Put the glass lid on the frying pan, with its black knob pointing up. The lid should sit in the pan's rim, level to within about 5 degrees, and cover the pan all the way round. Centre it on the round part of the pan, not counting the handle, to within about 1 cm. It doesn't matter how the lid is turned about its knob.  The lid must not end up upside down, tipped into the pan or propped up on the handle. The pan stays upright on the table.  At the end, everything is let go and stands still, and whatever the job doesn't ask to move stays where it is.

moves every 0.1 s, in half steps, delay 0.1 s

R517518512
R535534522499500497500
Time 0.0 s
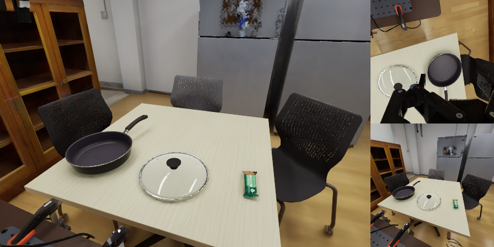C527 R417502359480597514417475551087e410443232

R563562539496500494500
R588584552494498492500
R603598558492498491500
R608604562492498491500
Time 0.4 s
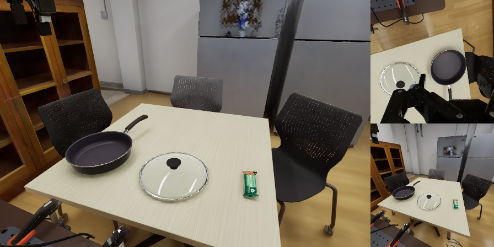C527 R423510364482597513418478552087e411440238

R606606561492496491500
R604606563492496491500
R602606562492496491500
R600604562492496491500
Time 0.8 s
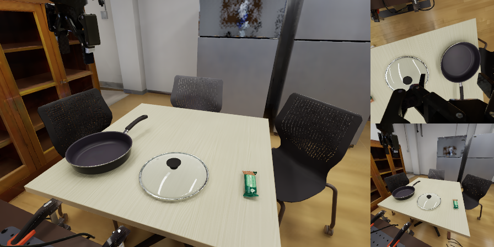C527 R438526373485598511417482553087e415433254

R601602564493496489500
R601602566493494489500
R599604565492494491500
R599608565492496491500
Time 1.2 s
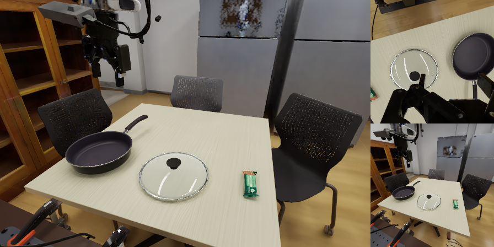C527 R451542381490599508417487554087e421431271

R599610565492496491500
R597614565492496491500
R594618562492494491500
R592620561492494491500
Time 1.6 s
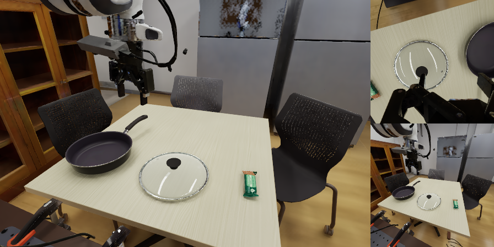C527 R463559388493600505416492554087e430432290

R590624560492496491500
R588626560492496491500
R585628557494496492500
R581632555494496492500
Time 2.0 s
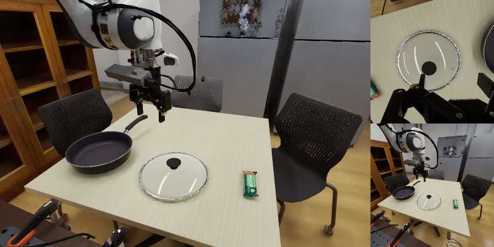C527 R474577395497600502416496554087e438440308

R578636552496496494500
R575638549497496495500
R569642545499496496500
R564644542499494496500
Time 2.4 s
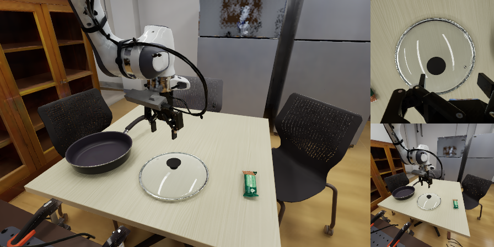C527 R482596401499600500416499554087e446452324

R548604532499494497500
R534562524499494497500
R525522519
R518498514
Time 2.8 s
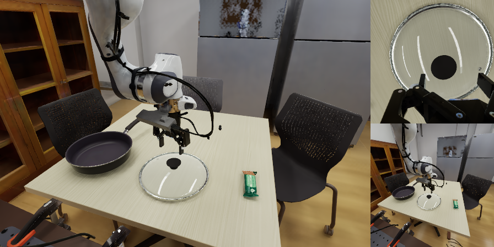C527 R487612404499600499416499554087e451463333

R516492509
R513494504
R509496499
R506498496
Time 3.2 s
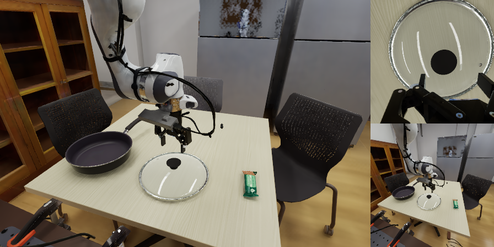C527 R489612406500600500415500553087e452464333

R504500495
R501500496
hold
hold
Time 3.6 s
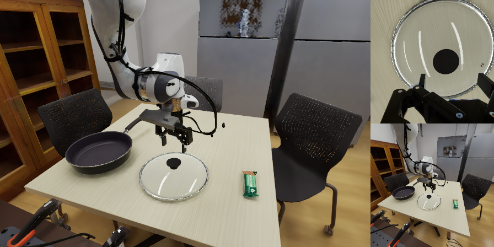C527 R489612406500600500415500552087e452464333

hold
hold
hold
R497528495
R495550490
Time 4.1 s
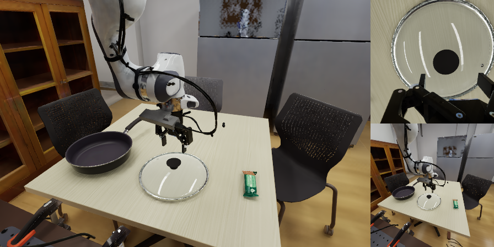C527 R489612406500600499415500552087e452464334

R495566490
R497558495
R501552503
R504544508
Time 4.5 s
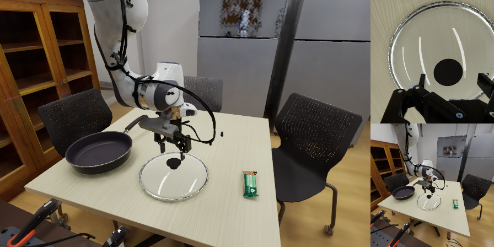C527 R488619403499600497415501552087e453468336

R505538510505502497500
R505534510505502497500
R505528510505502497500
R505524510505502497500
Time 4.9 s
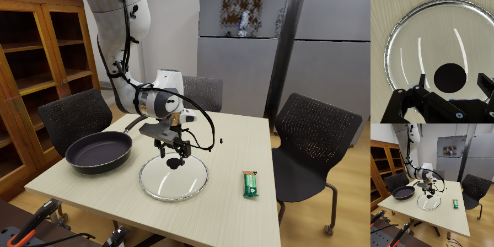C527 R488624403499600497415501552087e454471338

R505524510505502497500
R506524508505502497500
R506520508505502497500
R506516508505502497500
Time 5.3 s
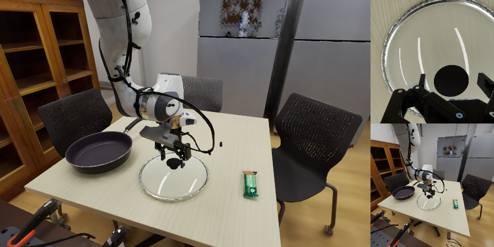C527 R488627403499600497415501552087e454474339

R506514508505502497500
R506510508505502497500
R504508508505502497500
R504506508505502497500
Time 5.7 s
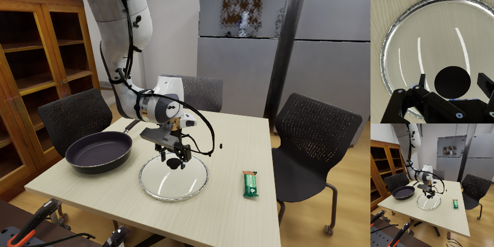C527 R488628403499600497415501552087e455475339

R504506508
R504506508505502497460
R504506508505502497460
R503506505504502499460
